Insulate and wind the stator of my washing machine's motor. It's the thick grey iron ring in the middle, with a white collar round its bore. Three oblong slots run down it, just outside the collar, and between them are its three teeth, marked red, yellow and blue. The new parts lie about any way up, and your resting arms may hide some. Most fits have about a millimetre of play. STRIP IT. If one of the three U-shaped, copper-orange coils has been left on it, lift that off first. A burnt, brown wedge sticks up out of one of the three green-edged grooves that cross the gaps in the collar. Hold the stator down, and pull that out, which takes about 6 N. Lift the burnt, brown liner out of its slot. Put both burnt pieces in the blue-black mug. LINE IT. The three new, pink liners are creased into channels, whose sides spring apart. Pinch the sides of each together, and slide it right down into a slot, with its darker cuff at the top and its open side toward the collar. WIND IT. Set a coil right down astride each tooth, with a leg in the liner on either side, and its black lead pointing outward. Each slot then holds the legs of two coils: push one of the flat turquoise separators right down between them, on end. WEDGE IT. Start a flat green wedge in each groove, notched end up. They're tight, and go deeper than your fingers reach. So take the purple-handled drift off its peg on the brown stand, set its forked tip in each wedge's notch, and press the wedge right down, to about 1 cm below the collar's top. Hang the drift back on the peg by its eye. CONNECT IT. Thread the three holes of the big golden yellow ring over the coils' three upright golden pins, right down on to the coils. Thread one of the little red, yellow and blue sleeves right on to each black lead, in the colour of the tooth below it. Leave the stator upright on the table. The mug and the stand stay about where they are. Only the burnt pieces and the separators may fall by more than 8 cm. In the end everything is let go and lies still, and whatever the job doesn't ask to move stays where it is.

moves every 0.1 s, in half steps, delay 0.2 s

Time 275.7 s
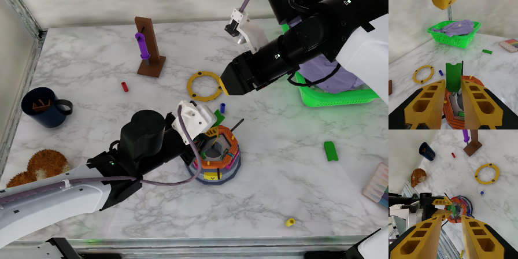C563 R512615334438578510565543563032 L505637327572533560561510421025

L503406524524492470490
L501418520521494477490
L500428518518494479490
L500434516516494482490
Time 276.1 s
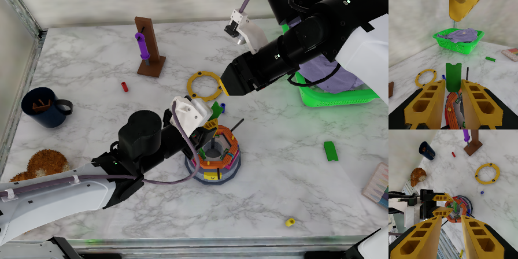C563 R512615334438578510564542564032 L506633329573526563563508423025

L499440515515496484490
L499448513511496487490
L500458508510498489490
L501464506506500492490
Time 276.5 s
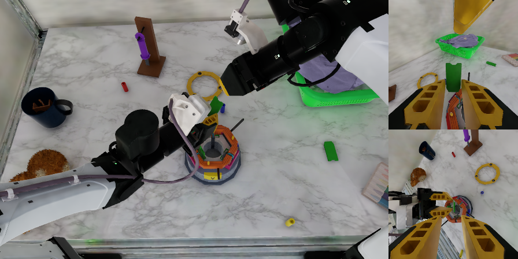C563 R512615334438578510564542564032 L505630330573520565565508425025

L503470503505500495490
L502476501
L502486500
hold
